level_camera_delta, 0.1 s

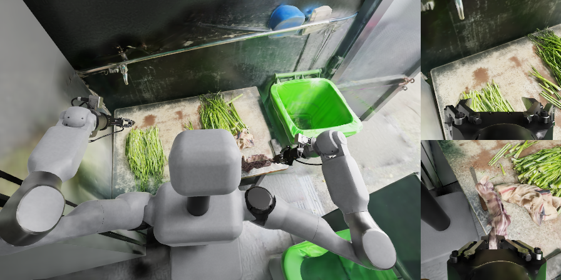R 298 944 410, -49 86 12, 25 0 97, 11. L -396 813 554, 13 82 56, 98 -1 -21, 88. Camera 1149, 0 87 49, 100 0 0

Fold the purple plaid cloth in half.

R502514521499500500489
